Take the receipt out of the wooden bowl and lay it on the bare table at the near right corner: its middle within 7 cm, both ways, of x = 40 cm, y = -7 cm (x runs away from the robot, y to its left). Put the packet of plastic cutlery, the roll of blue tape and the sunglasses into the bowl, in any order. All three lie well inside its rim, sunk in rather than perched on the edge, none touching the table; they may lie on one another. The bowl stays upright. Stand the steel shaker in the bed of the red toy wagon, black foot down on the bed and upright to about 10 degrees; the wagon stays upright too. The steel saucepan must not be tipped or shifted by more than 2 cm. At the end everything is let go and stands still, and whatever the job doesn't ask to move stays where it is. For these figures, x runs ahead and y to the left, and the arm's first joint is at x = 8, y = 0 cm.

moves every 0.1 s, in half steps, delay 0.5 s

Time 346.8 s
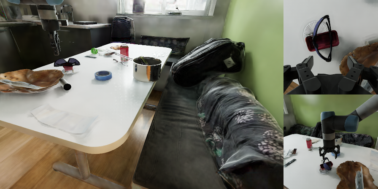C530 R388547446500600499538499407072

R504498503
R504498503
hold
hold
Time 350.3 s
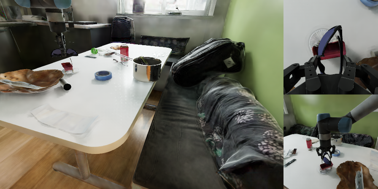C530 R392550451500600499540499409051

hold
hold
hold
hold
R496500487
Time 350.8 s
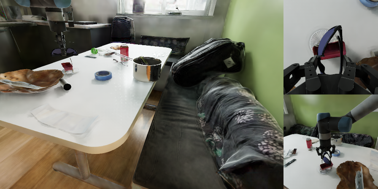C530 R392549452500600499540499409051

R492502474502502500490
R484504438502506500490
R479508413502512502490
R470508379501518504490
R466510366501524506490
R462510357501528506490
R462510357501530506490
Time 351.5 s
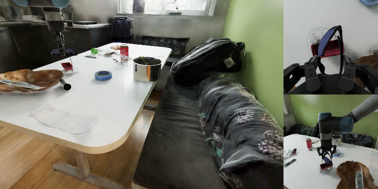C530 R391549447500600500539500408051

R462510357501530506490
R464512356501528506490
R468532371501522504490
R470550383501518504490
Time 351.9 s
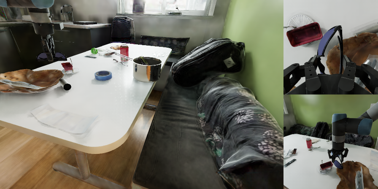C530 R385551424497600501526501404051

R480566428500510502490
R490566464
R499554494
R499542494
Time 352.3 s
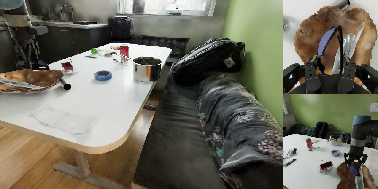C530 R378553398494600502509503400051

R499522496
R499512496
R499504496
R499504496
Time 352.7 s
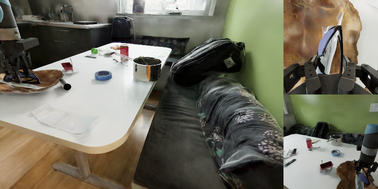C530 R375564389493600503505503400051

R499504496
R498504498
hold
hold
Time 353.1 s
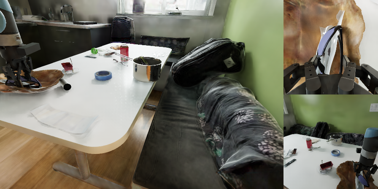C530 R375567389493600503505503400051

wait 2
R500500500500500500514
R500500500500500500514
R500484498500500500514
R502470498500500500508
R521438510500504500476
R539420523500506500476
R582432553500520498478
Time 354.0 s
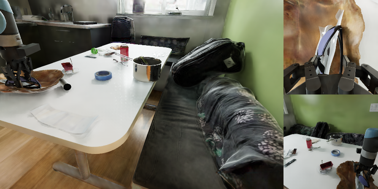C530 R375567389493600503505503400056

R611462574498530498494
R632492590497544495500
R632500590495548495500
R632508590495554495500
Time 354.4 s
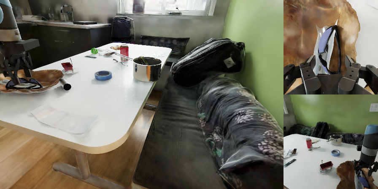C530 R378558390493600502503502400047

R634510590496556497500
R633510588497554495500
R633510588497552495500
R622508582497540495500
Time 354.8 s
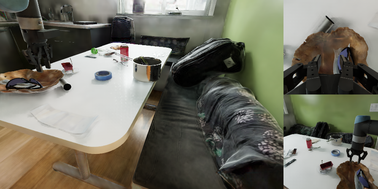C530 R400554404495600502479501402041

R613510576498532498500
R580506553498518498500
R555504534500512500500
R522502512
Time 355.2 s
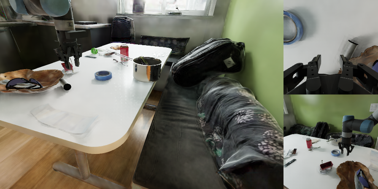C530 R424556421498600500448500415041

R511500506
hold
hold
hold
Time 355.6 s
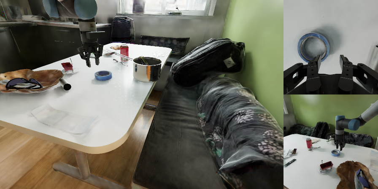C530 R439557431500600500436500423041

hold
R500518498
R499536496
R499570496
R499592496
R499582496
R499556496
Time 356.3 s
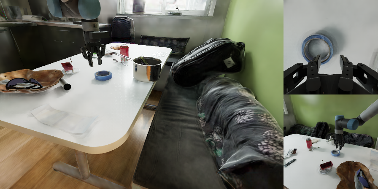C530 R441558433499600500435500424041

R498524498
R498514498
hold
hold
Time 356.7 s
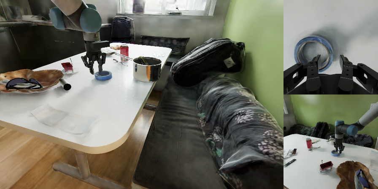C530 R441572432499600500435500424041

hold
hold
R500502500500500500460
R500500500500500500460
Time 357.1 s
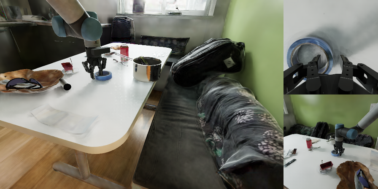C530 R441575432499600500435500424041

R500498500500500500461
R500496500500500500477
R500480500500500500487
R500466500500500498487
R502430502500500498487
R502406502
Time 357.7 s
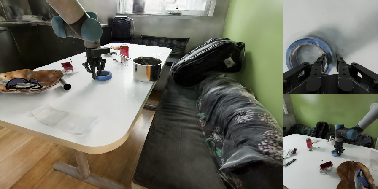C530 R441575432499600500435500424018

R501410504
R501434504
R501466504
R501480504
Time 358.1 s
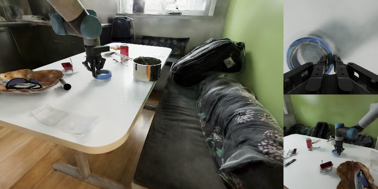C530 R441571431500600499435499424013

R501492504
R501492504
R502492502
R502492502
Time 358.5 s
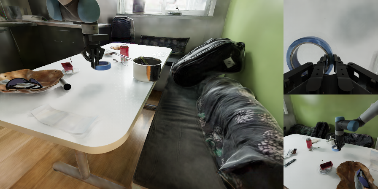C530 R441559431500600499435499424013

R500494502
hold
hold
hold
hold
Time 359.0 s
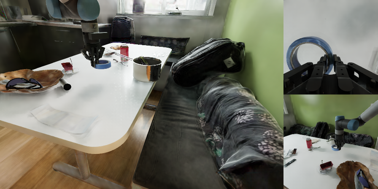C530 R441558432500600500435500424013

R487498496502502500490
R471496491
R431492476508510499490
R401488464513516498490
R369488451521526498490
R357490449525530498490
R349496445528536501490
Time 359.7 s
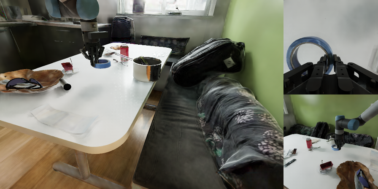C530 R439557431500600501434500425013

R349498445530538501490
R349500445530538503490
R349500445530534505490
R357516449525528506490
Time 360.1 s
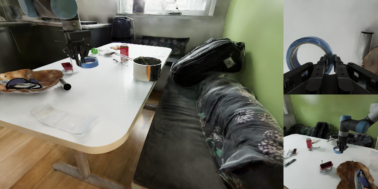C530 R418555423502599512424509435013

R365530450521524506490
R409556466511514504490
R449574477504506501490
R487568492
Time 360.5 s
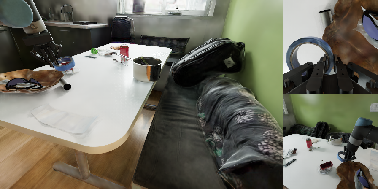C530 R393555415505596527412518455013

R493550493
R499522496
R499512496
R499504496
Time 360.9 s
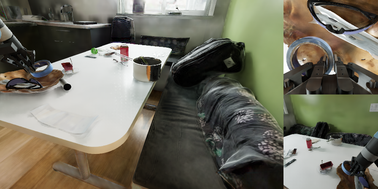C530 R372561408507592538407520469013

R498504498
R498504498
R498504498
hold
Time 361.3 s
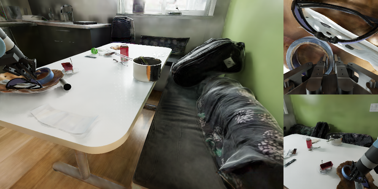C530 R371568407507592538407520469013

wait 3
R500500500500500500517
R500500500500500500517
R499488494500500500517
R500476490500500500508
R502440476502498502500
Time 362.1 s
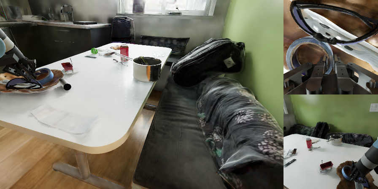C530 R371569407507592538407520469013

R504416468501494506500
R541404463504482513526
R577414467505470519526
R622442477509458528524
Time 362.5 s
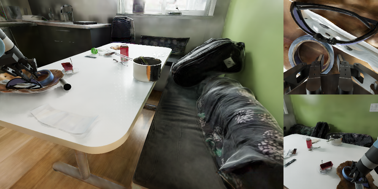C530 R371567406507592538407520469030

R634466487511452532511
R647498495516450535500
R645510497522448534500
R637540493527452533500
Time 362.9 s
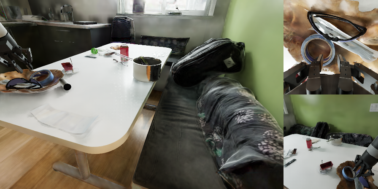C530 R377552399496592539409513460045

R630558488527456531500
R604576486522468526500
R586578487519476520500
R552562491512486510500
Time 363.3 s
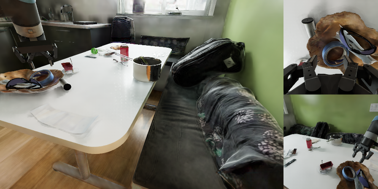C530 R398549397468586540422500437056

R536542494507492505500
R514516498
R508506499
R504500499
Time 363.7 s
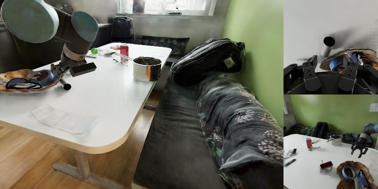C530 R420560395442571540442498419056

R504500499
hold
hold
hold
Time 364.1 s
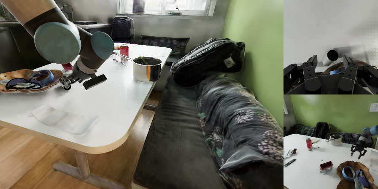C530 R425568394437567540446500416056

R493506505
R486512510
R470526521
R459534527
R454534529
R459524525
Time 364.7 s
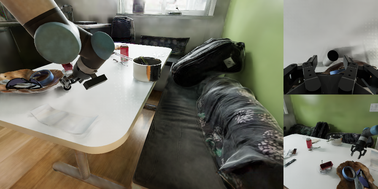C530 R425568394438567540446500416056

R468514519
R473506514
R483502507
R489502504
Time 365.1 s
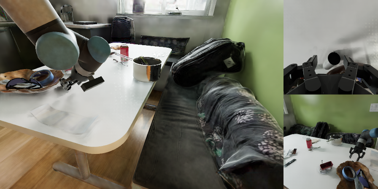C530 R420573398438567540446500416056

R496502501
R496500501
R498500500500508500460
R500500500500516500460
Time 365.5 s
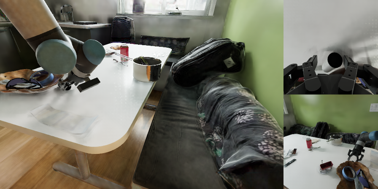C530 R415575401438567540446500416056

R506498499500528500460
R508496501500532500462
R508496499500534500468
R508496501500532500468
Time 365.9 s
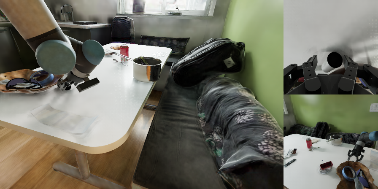C530 R415575401438567541445500417054

R512498500500524500468
R516500503498518500490
R532500504496534497490
R544500506496554497490
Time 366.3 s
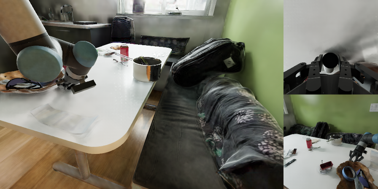C530 R416575402447567551430500428032

R554500507500568500490
R554502507504568503490
R540502505504548503490
R526500503504528503490
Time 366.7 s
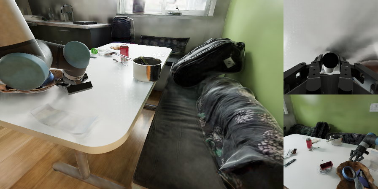C530 R419575402456568559420500440032

R512498502502508500490
R504500501
hold
hold
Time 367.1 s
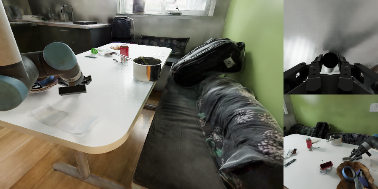C530 R429575404483567572403500478032

hold
hold
R500500500500500500522
R500500500500500500522
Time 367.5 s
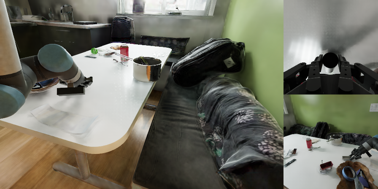C530 R430575404486567573402500481032

R500486502496500499522
R499474506494500499515
R497460516467500494500
R496456524441500492500
R498460536413502485500
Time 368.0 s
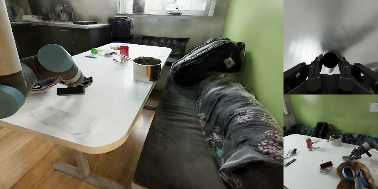C530 R430575404486567573402500481039

R497470540403502483500
R496484544398502482500
R497488542400502482500
R496496544400502482500
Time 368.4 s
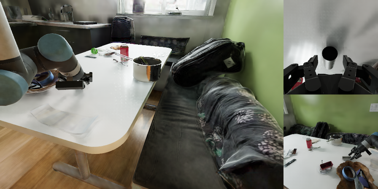C530 R429569406487580559402498481054

R494496546400502482500
R494498548407502484500
R493496550418502484500
R495498542443500488500
